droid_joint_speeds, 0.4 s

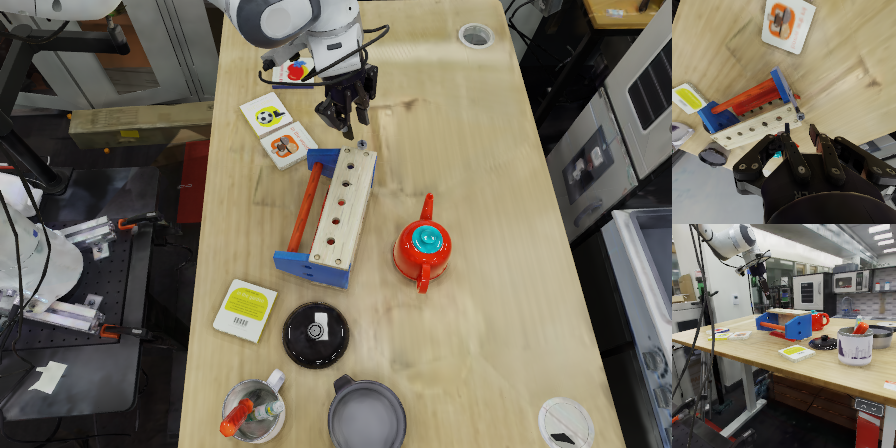R joints 15 15 1 -100 -17 124 67, 661 137 181, 20 -18 -96, 70 72 2, 40. Camera 588 -392 848, 3 45 -89, 100 -6 1

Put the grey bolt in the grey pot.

[0.02, 0.00, -0.02, -0.01, 0.01, 0.02, 0.00, 0.55]
